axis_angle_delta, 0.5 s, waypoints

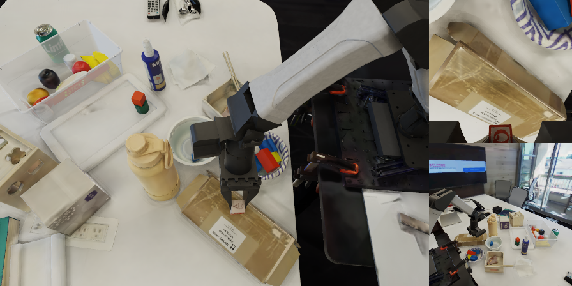R 382 186 124, -1 26 -96, -100 -10 -2, 25. Camera 424 341 723, 3 -45 -89, -100 -7 0

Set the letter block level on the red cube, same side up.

position: 6.1 -15.0 4.5; rotation: -0.60 -0.53 0.59 39.3; gripper: 0.0
